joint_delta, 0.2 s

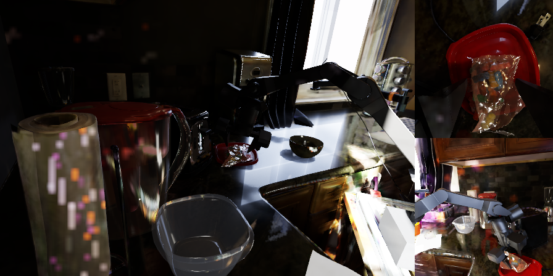R joints -13 137 117 -52 17 69, 507 -169 48, 21 -35 -91, -98 -12 -18, 72. Camera 357 598 374, 31 -88 -36, -94 -35 5

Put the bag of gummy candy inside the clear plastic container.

R497514489534511496501
